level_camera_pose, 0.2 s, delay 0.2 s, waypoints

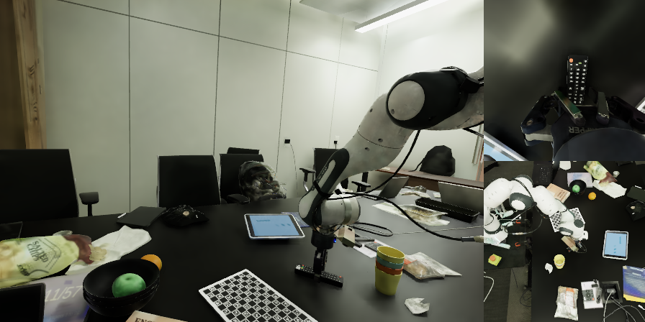R 305 499 779, 0 100 -1, -44 -1 -90, 69. Camera 511, 1 13 99, 100 -6 0
R576625445500600499456499410069

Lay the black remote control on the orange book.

R576625445500600499455499411009
